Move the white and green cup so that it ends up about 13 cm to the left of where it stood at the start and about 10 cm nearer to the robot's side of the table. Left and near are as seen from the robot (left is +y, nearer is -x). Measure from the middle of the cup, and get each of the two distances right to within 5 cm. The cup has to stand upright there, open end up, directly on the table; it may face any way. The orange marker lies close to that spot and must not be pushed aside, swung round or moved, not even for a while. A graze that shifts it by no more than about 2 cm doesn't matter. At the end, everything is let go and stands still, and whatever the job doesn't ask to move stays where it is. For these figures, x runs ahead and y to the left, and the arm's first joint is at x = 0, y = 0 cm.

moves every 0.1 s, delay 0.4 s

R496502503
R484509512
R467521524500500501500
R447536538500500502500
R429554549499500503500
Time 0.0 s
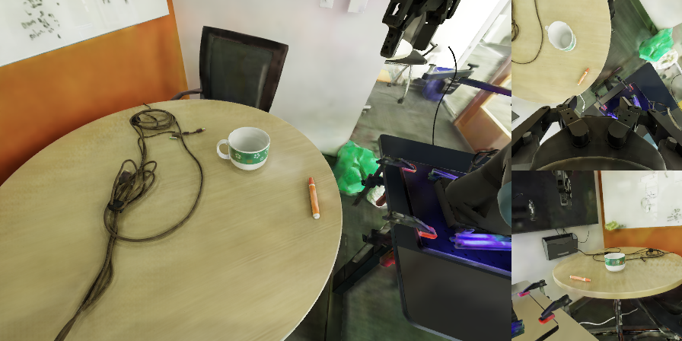C546 R564528349503600499586498551085

R415572556499500504500
R431561544499500503500
R427574544499500503500
R427587542499500503500
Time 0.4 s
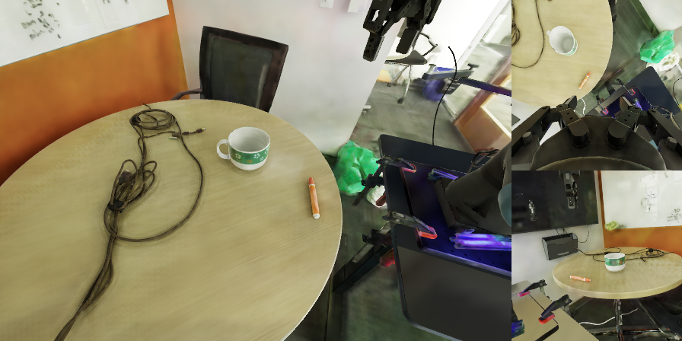C546 R555533356502600499586499551085

R424601541499500503500
R440584531
R445588526499500503500
R452586520
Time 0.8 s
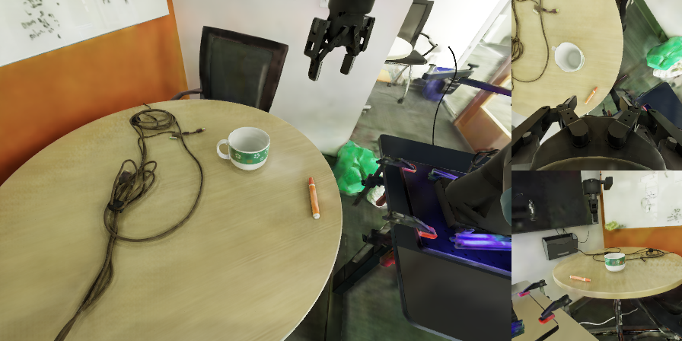C546 R536549368499600498586502550085

R458581516
R467567511499500502500
R479547506
R488529502
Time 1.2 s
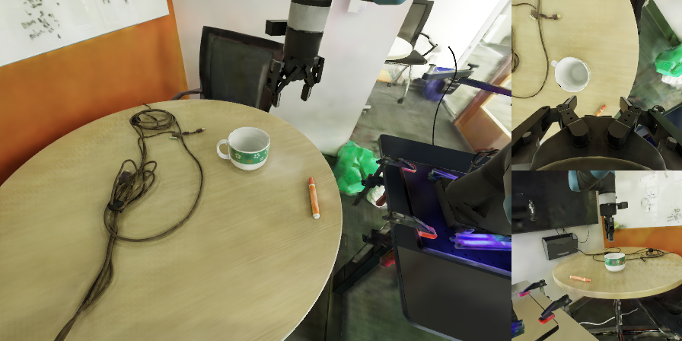C546 R521571376497600497586504550085

R494516500
R497508499
R499505499
R500503499
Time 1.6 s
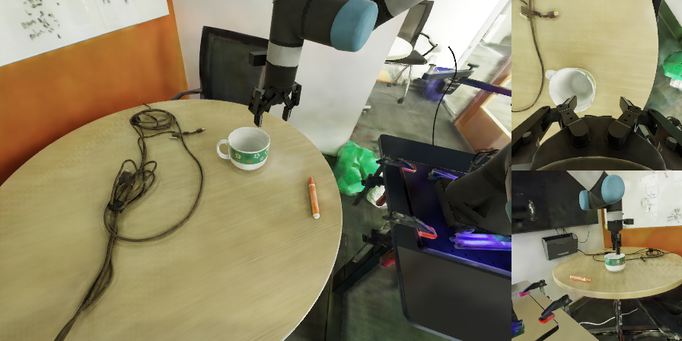C546 R513586378495600497586506550085

hold
hold
hold
hold
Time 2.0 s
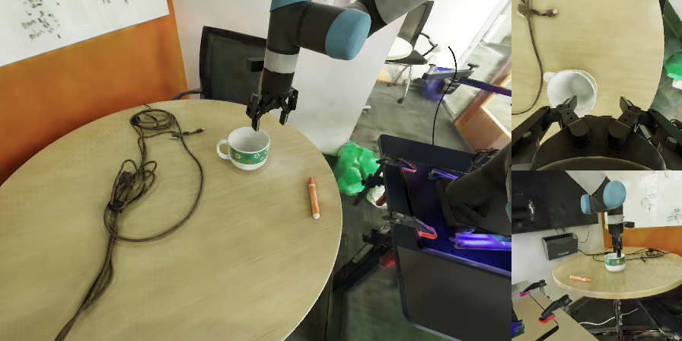C546 R513588378495600497586506550085

R499505499500500500462
R498511498500500500462
R497517498500500500462
R496521498
R496523498500500500474
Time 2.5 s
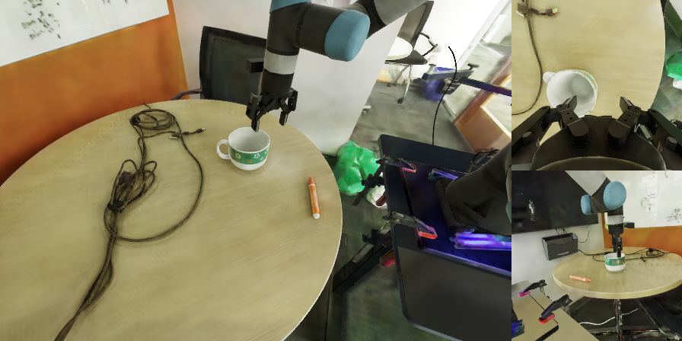C546 R513588378495600497586506550085

R496524498500500500490
R496524498
R497520498
R498518499
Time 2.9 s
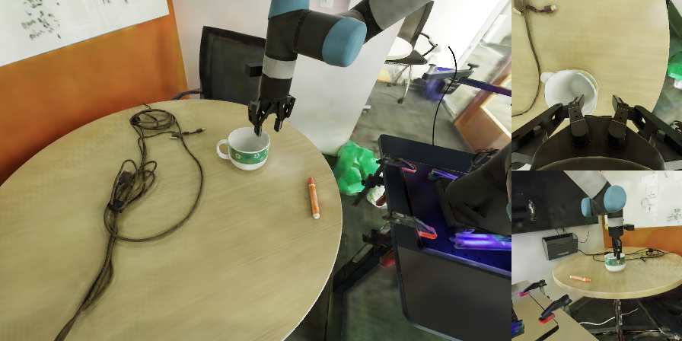C546 R512592378495600497586506550047

R499517499
R499513499500500500460
R500509500500500500460
R500506500500500500460
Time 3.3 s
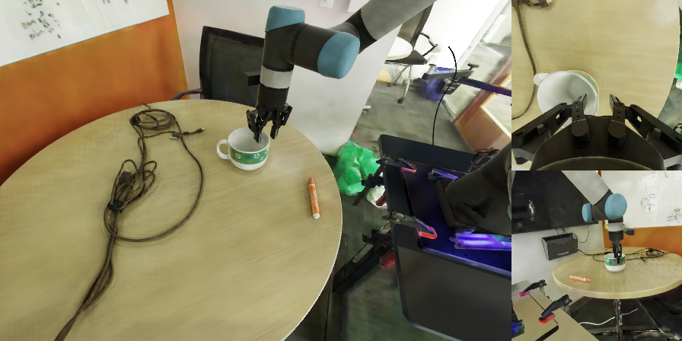C546 R511597378495600497586506550046

R500503500
R500502500500500500466
R501501500500500500482
R501501500500500500493
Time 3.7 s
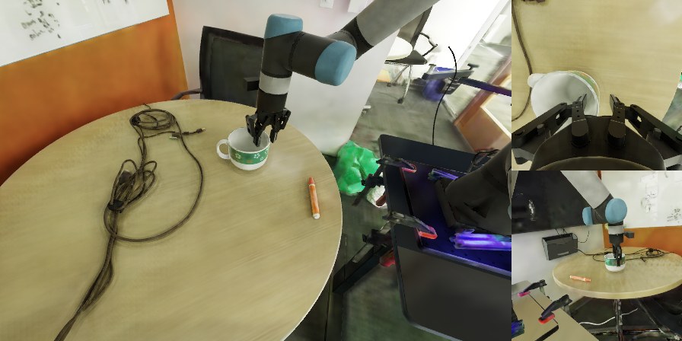C546 R510600377495600497586506550033

R501501500500500500493
R501501500500500500494
hold
hold
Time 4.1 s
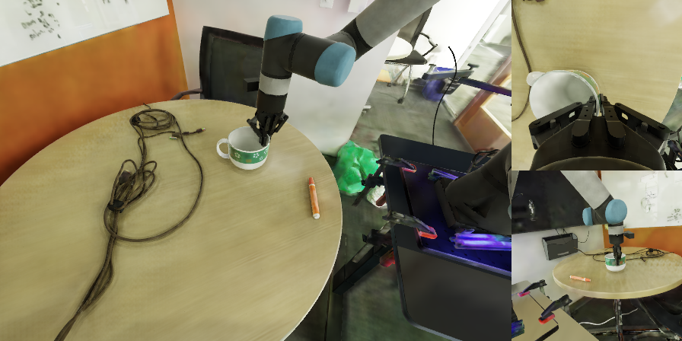C546 R510600378494600497586507550006

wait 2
R501495500
R501489500
R501483499
R500477500
R499473501
R498471502
R498474502
R498480502
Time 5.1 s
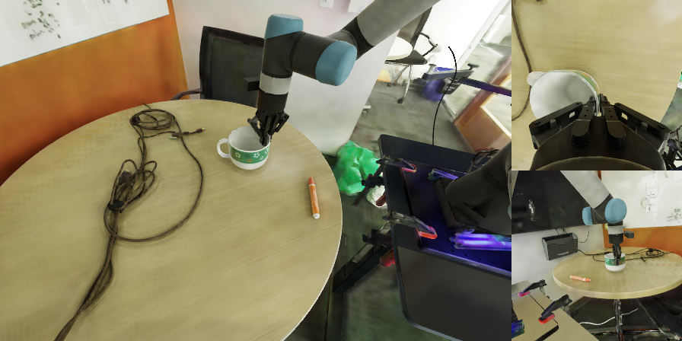C546 R511598377495600496586506550006

R498486502
R498490502
R498492502
R498493502
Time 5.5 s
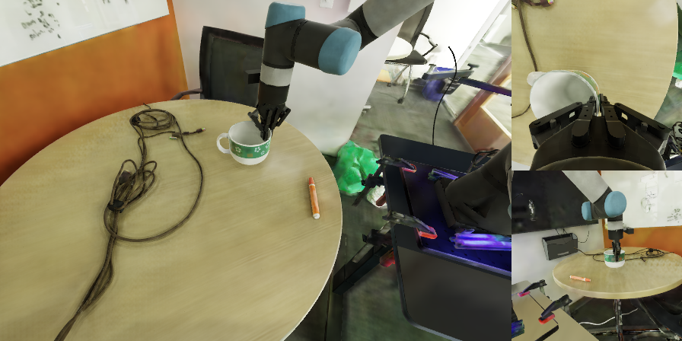C546 R511593377495600496586506550006

R498494502
R498496502
R499498501
hold
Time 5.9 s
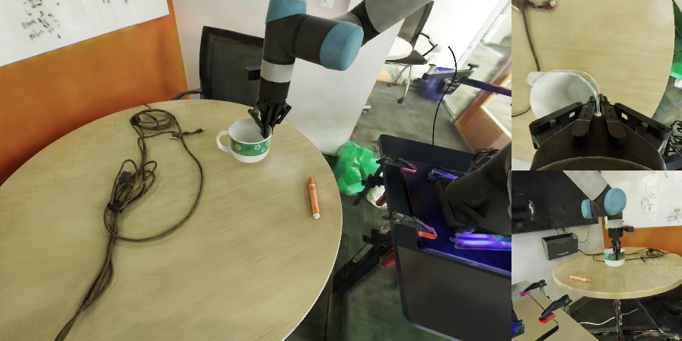C546 R511592377495600496586506550006

hold
hold
hold
R505504474
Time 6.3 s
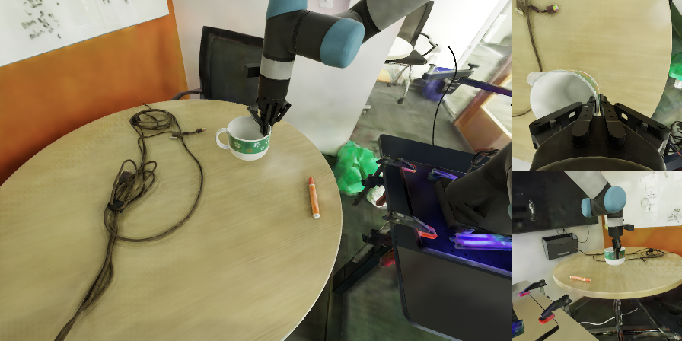C546 R511590377494600497586506550006

R521510419
R542516368
R540515380
R545515385
R534511423
R524507451
R515505473
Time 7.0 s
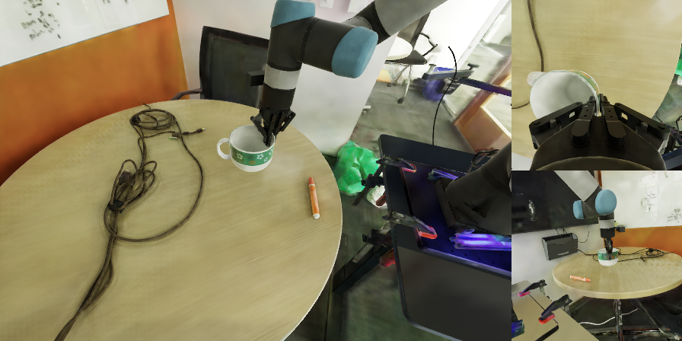C546 R516593358494600497586507550006

R508503486
R505502493
R503501496
R502501498
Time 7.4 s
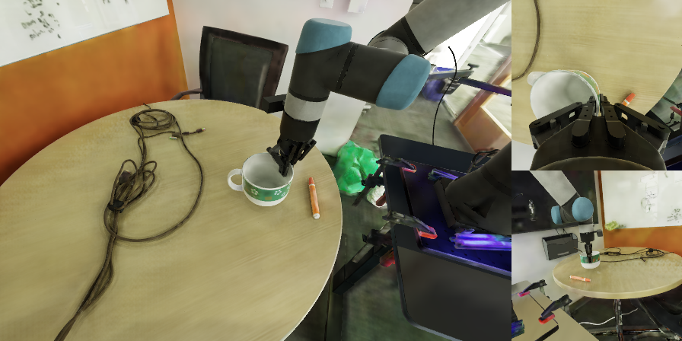C546 R523595340494600497586507550006

hold
hold
hold
hold
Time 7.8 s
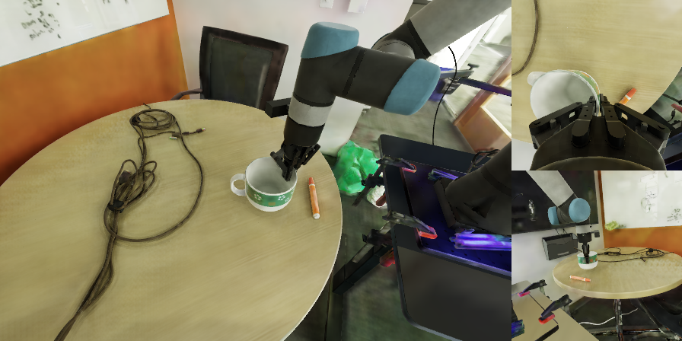C546 R524595339494600497586507550006

hold
R499502501
R499503501
R499505501
R500506501
R500506501
R501506500
R501506500
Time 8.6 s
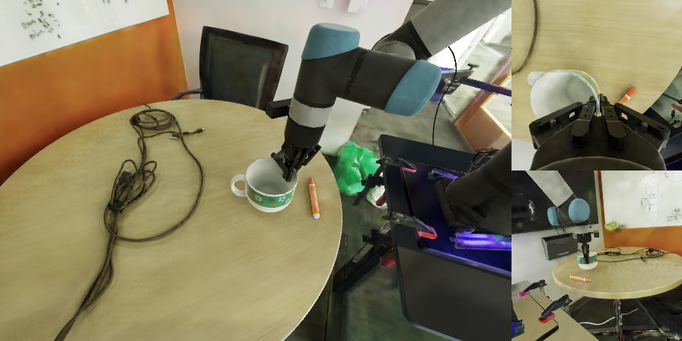C546 R524596339494600497586506550006

R501506500
R501507500
R501507500
R501507500
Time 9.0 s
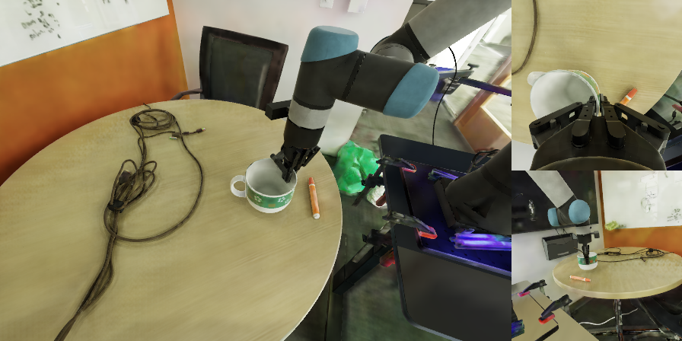C546 R524597339494600497586507551006

R501506500
R501506500
R501506500
R501506500
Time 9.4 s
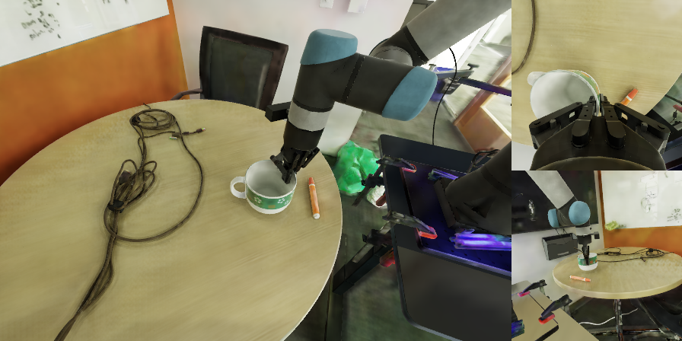C546 R524598339494600497586507551006

R501506500
R501505500
R501504500
R501503500
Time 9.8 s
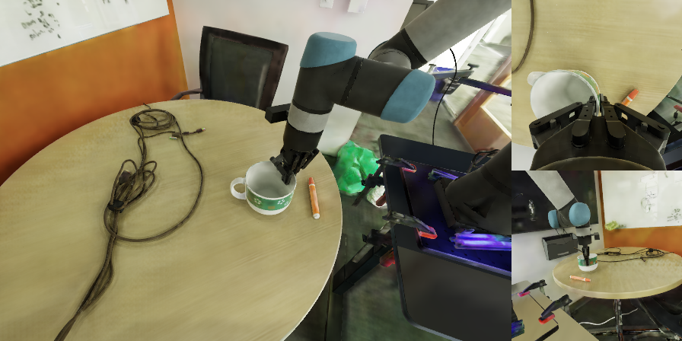C546 R524599339494600497586507551006

R501502500
R501502500
hold
hold
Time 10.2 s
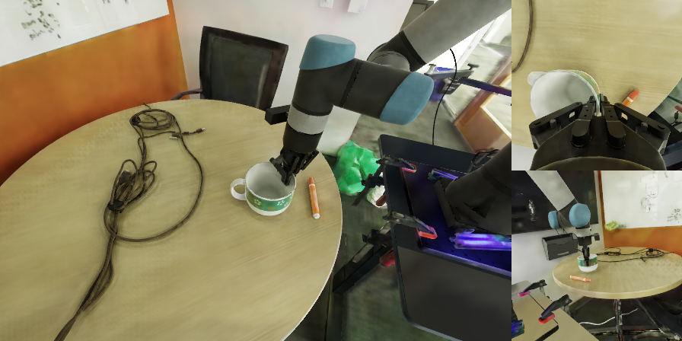C546 R524599339494600497586507551006

R500500501500500500515
R500500501500500500515
R500500501500500500515
R500500500500500500515
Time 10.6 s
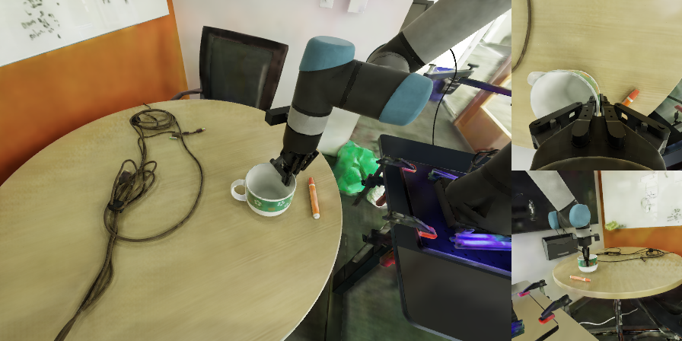C546 R525600339494600497586506551006

R500500500500500500508
hold
hold
hold
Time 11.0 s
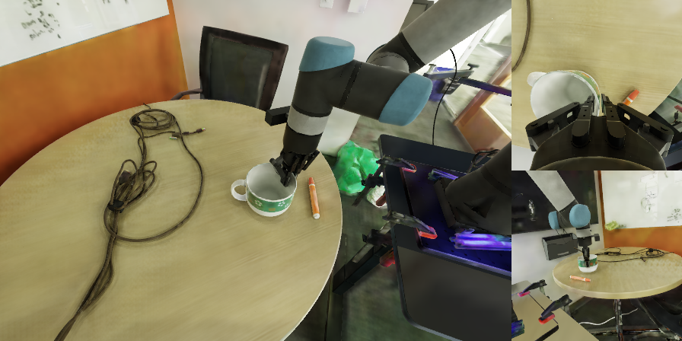C546 R525600339494600497586506551021

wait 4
R500494500500500500540
R500488500500500500540
R500482500500500500540
R499477500500500500540
R499474500500500500540
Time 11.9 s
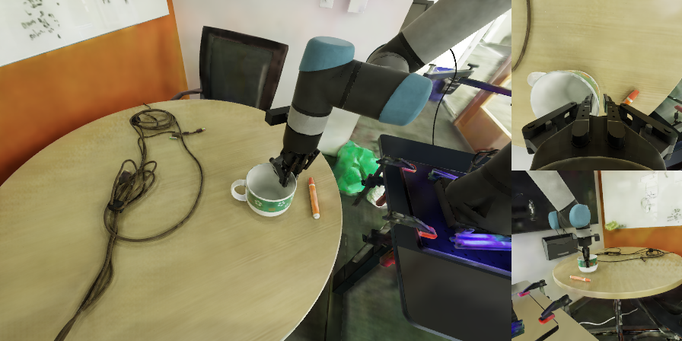C546 R525600339495600497586506551021

R498473501500500500536
R498475501500500500524
R498475501500500500524
R498475501500500500514
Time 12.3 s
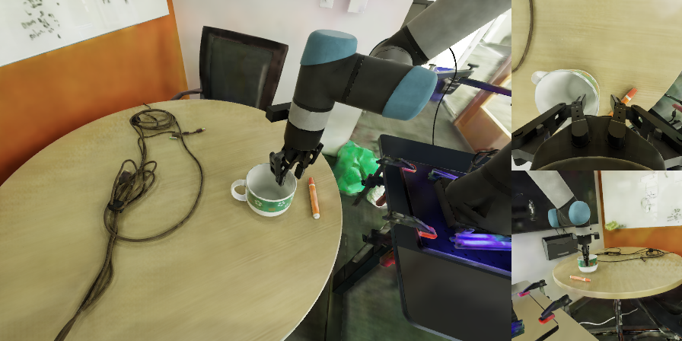C546 R525596339495600497586506551061

R499474500
R499473500
R499473500
R499472500
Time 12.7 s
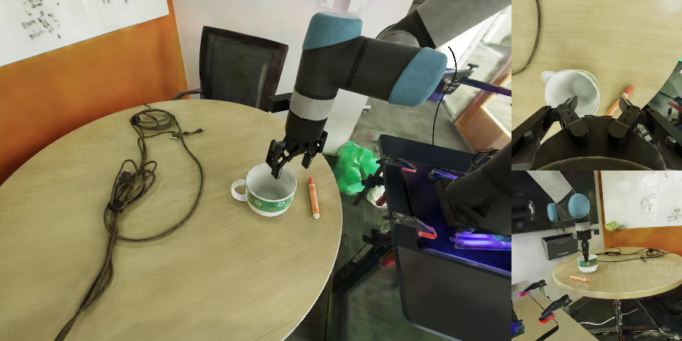C546 R525591339495600496586506550085

R498475501
R498481501
R498487501
R499491500
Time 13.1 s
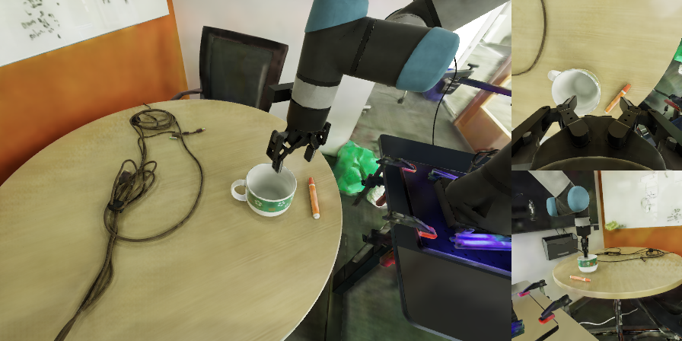C546 R525585339496600496586506550085

R499494500
R499496500
R499498500
hold
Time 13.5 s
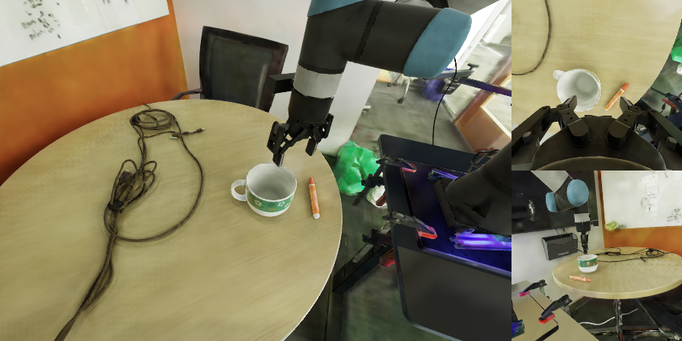C546 R525581339496600496586506550085

hold
hold
hold
hold
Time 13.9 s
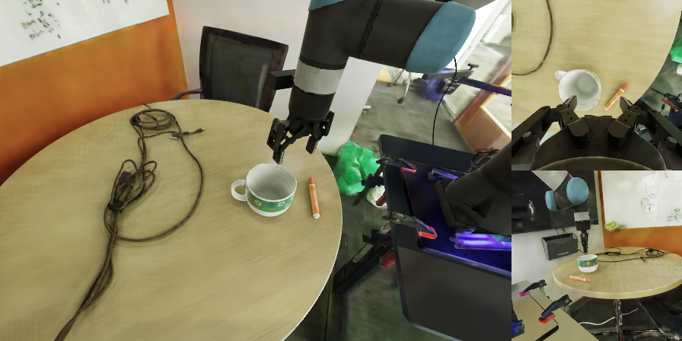C546 R525580339495600496586506550085

hold
hold
hold
hold
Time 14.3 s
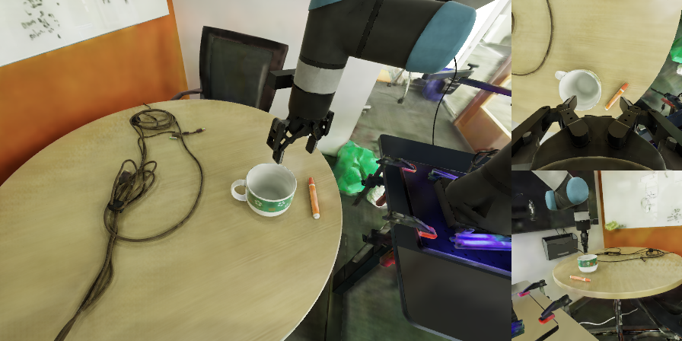C546 R524580339495600496586506550085

hold
hold
hold
hold
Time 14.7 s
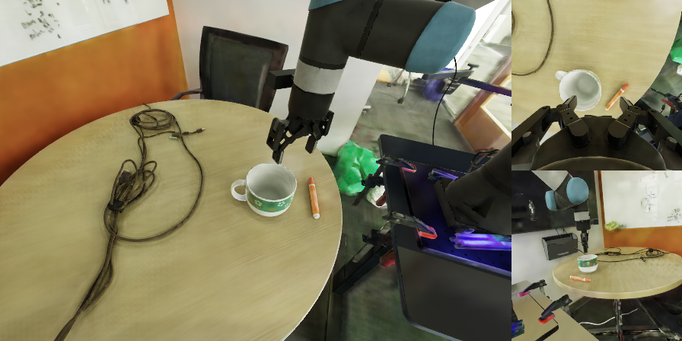C546 R524580339495600497586506550085

hold
hold
hold
hold
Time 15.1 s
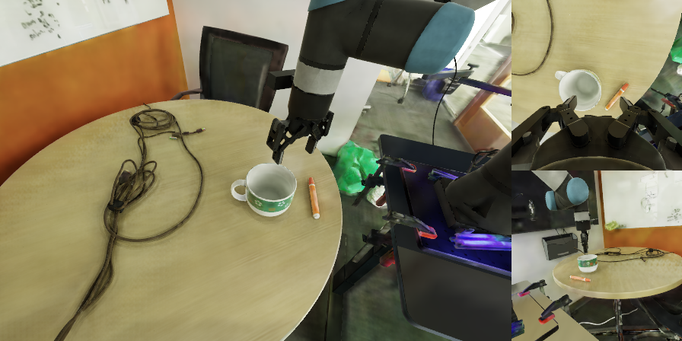C546 R524580339495600496586506550085

done
